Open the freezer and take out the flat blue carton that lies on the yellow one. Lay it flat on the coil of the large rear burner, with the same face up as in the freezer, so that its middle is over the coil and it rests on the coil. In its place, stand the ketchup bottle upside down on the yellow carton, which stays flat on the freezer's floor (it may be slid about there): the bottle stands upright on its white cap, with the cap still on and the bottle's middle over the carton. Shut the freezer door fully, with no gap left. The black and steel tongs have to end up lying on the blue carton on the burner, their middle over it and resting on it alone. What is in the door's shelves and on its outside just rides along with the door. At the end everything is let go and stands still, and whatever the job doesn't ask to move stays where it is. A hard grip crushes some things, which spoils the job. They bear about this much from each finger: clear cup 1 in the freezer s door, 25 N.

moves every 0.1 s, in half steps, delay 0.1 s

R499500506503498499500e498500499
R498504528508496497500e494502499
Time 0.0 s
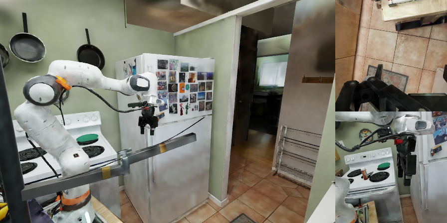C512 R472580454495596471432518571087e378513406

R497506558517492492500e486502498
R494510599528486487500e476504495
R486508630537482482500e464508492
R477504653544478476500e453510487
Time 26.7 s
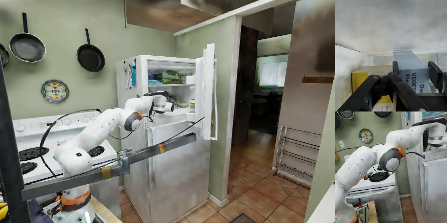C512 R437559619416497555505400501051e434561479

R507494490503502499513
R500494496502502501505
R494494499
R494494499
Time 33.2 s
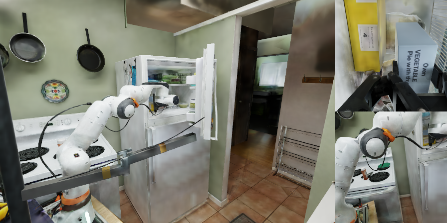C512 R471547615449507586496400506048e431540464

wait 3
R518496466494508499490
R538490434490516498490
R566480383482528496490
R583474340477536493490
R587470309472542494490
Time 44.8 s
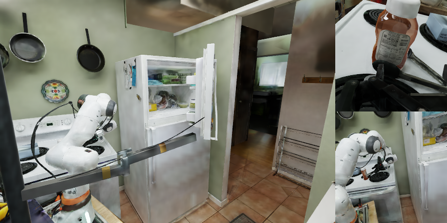C512 R317630537423533446439483577085e397540480

R507488461473514487500
R490480480485506491500
R477476492492502494500
R473474501494500495500
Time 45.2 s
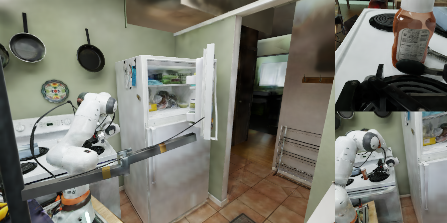C512 R322632531420531448445497583085e399536476

R471476504
R471478506
R473482505
R480488506
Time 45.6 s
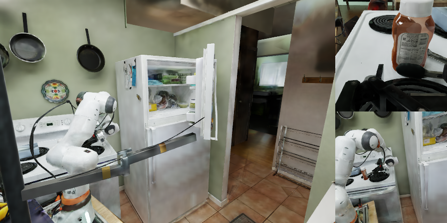C512 R321631530420531448445500584085e398535476

R488492507
R496498509
R501502507
R504504506
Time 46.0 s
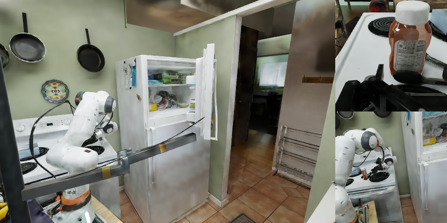C512 R319629530421531447445500583085e397535475

R503504504
R503506504
R504506502
R504506502
R504504502
hold
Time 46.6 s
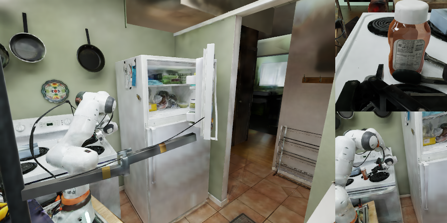C512 R319629531421531447445501583085e398535476

hold
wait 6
R477504483
R453508467
R437514455
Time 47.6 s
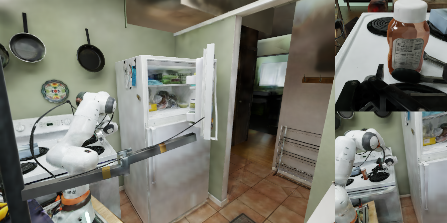C512 R318629531421531447445500583085e397536476

R426524450
R427530453
R432532457504506497500
R454524470505506498500
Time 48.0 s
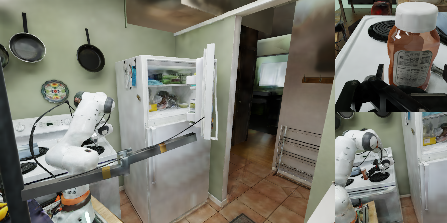C512 R309631524422529444442501582085e395536476

R475516482505506498500
R490510493505506498500
R496506498505508498500
R496506498505508498460
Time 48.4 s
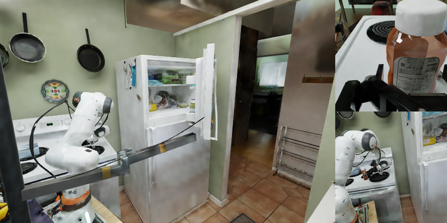C512 R305633522423529444442502581085e393535476

R496506498505508498460
R498506495504506500460
R498502495504504500460
R500502496503502499460
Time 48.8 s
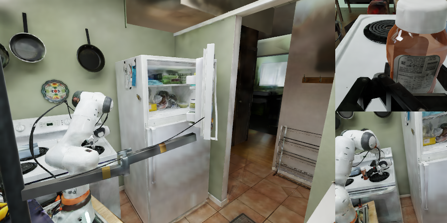C512 R304634522421530447444501583068e393535475

R502502496503500499460
R501472498500500500460
R500442500
R503408504
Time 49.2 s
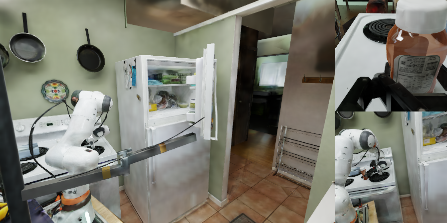C512 R304633521421531448445499584067e393533473

R507380503
R519368507
R531368510494498499490
R532388513492498498490
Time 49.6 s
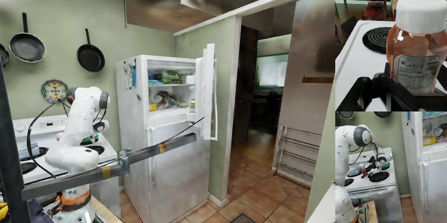C512 R305620523420533449445496584067e392528467

R529406514491498500490
R517434510488498501490
R509456509488496501490
R504470506488496501490
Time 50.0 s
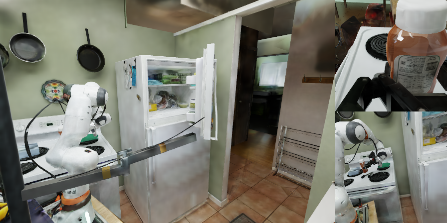C512 R309610524420534450446496584067e392523461

R500476504488496501490
R500478504488496501490
R500478504488496501490
R501480507490496502490
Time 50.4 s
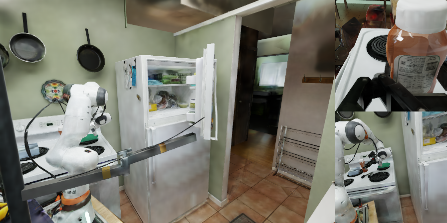C512 R309608524421534449446498584067e392523461

R500488509495498502490
R501498507
R500504504
R500506500
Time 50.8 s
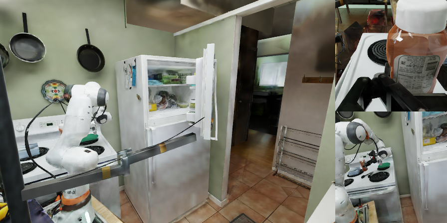C512 R309606525420531448445500584067e392524462

R501506498
hold
hold
hold
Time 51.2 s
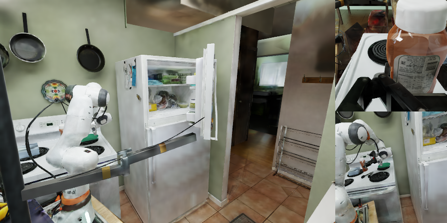C512 R309607525421531447445500583067e393525463

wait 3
R537486491514504504490
R575472486526508510490
R626454475543514516490
R663440463557520520490
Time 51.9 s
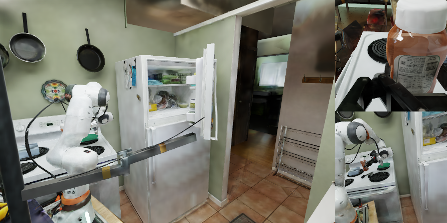C512 R314605526420532450445494583067e393523460

R682432455567524522490
R684428451570528524490
R678426449575528524490
R671428450575528524490
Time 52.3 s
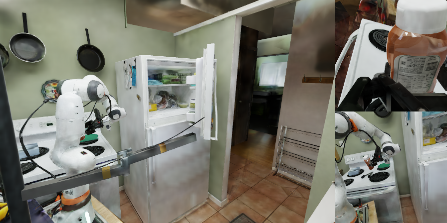C512 R342595523413535466455465582067e393515443

R668428457578530523490
R666428465579530519490
R664430475581532516490
R662428483583534512490
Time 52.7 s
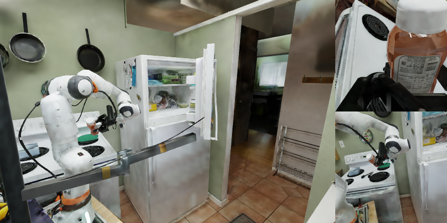C512 R370585517407535491469435569067e390511428

R656430491583534506490
R653432499583536501490
R645434506581538496490
R640436512580540493490
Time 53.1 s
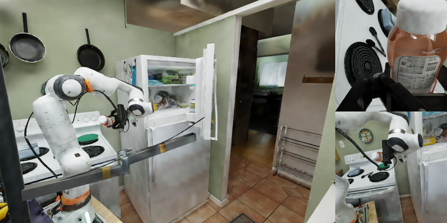C512 R396576516407532519479413544067e389511420

R638436516579542491490
R638440520579542486490
R643444525578544484490
R648446529579546482490
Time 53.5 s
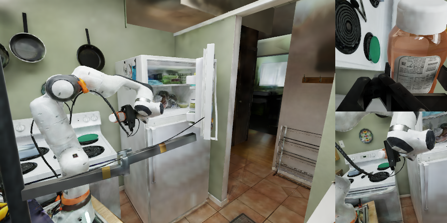C512 R417566517414523546481403514067e389511417

R650448539576546478490
R654454548574546473490
R656464562571544467490
R659468574567544461490
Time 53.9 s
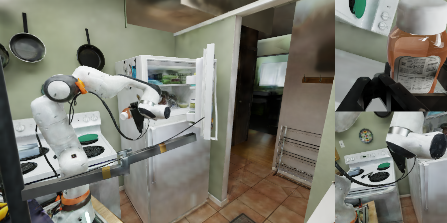C512 R438557520428510569471405484067e391511416

R659476590563542454490
R657480598559542448490
R654488609553542443490
R647492619547542438490
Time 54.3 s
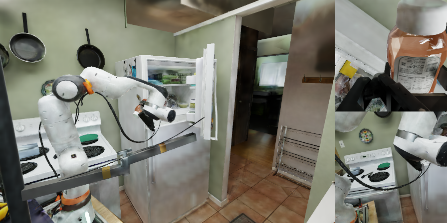C512 R458552531445500583448422465067e397511420

R638494635544540434490
R630494642545540433490
R604488665546530435490
R581484686548520439490
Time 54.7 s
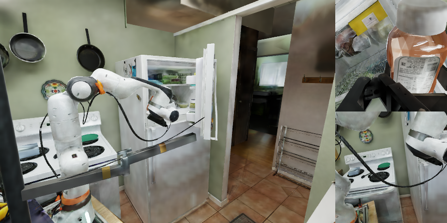C512 R475549547460494591422449462067e405513428

R539480701544506448490
R508478711543494456490
R480476709537484464490
R464472706534478470490
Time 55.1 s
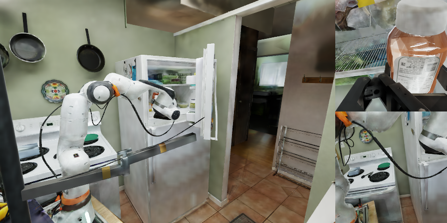C512 R476544573457483589414477454067e415519442

R453472695532476475490
R447474685531474481490
R441484669527474489490
R435492657525472494490
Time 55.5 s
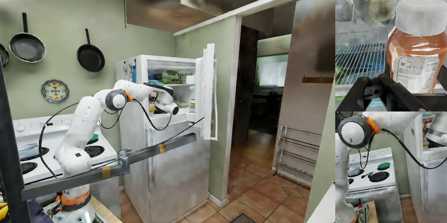C512 R465539599443478579420492440067e424531458

R432498641520474500490
R431500629516476503490
R438504610512482503490
R444504597510488502490
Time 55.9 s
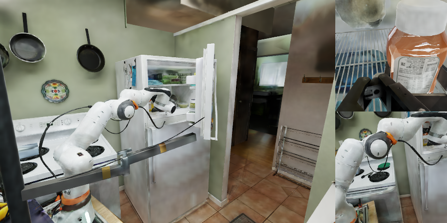C512 R452537617433472568429498429067e429546472

R450506587506494501490
R452508584
R462516573
R467524562
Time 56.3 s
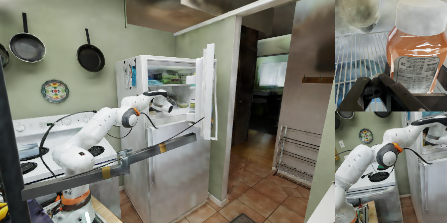C512 R443537627429469563434500425067e429560481

R481536546500506500490e489554528
R492544536500506500490
R500538529500508500490
R504526524500508500490
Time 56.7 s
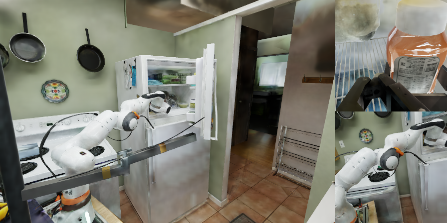C512 R440540631428469562434499424067e428566485

R502516523501508498490
R501512521503508499490
R501512521501508498490
R501514522501508498490
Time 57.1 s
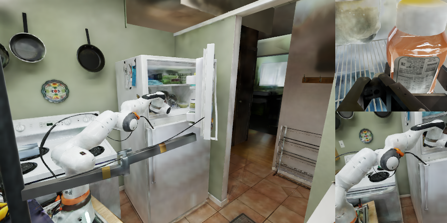C512 R440541632428469563434499425067e428567485

R500512520503508499490
R498510514503506499490
R498506510
R500504504e499508502
